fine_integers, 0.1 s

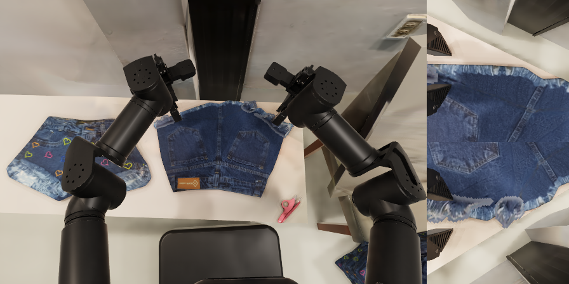R 536 -211 32, -4 19 -98, 82 -55 -14, 43. L 563 146 30, -11 -11 -99, -93 -34 14, 43. Camera 215 27 913, 26 -1 -97, -4 -100 0
53628,-21116,3156,-26151,-13799,-797,4253,56251,14600,3024,24514,-17108,-407,4315

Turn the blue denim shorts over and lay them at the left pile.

53504,-21176,3067,-26149,-13795,-795,4192,56256,14571,2946,24443,-17210,-409,4221
